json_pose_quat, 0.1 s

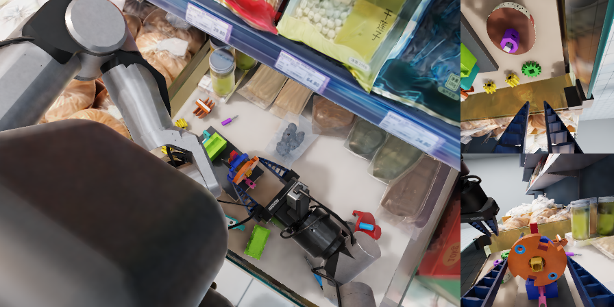R 324 -28 101, 18 98 0, 98 -17 -11, 81. L 219 159 106, 15 47 -87, -96 29 -1, 20. Camera 112 -112 886, 28 18 -94, 54 -84 0
{"right": {"position": [0.324, -0.028, 0.101], "rotation": [0.484, -0.565, -0.423, -0.518], "gripper": 0.081}, "left": {"position": [0.219, 0.159, 0.106], "rotation": [0.209, -0.575, 0.776, 0.151], "gripper": 0.020}}

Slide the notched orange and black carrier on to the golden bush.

{"right": {"position": [0.325, -0.028, 0.102], "rotation": [0.483, -0.565, -0.422, -0.518], "gripper": 0.093}, "left": {"rotation": [0.209, -0.576, 0.776, 0.150], "gripper": 0.019}}
